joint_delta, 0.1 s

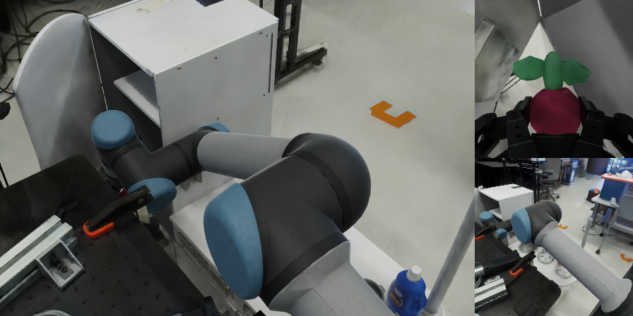R joints -177 -15 47 -138 -98 25, 902 143 27, 29 -13 -95, -40 -92 0, 51. Camera 118 403 914, 58 -41 -70, -58 -81 0

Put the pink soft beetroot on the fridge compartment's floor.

R495507489500487529460
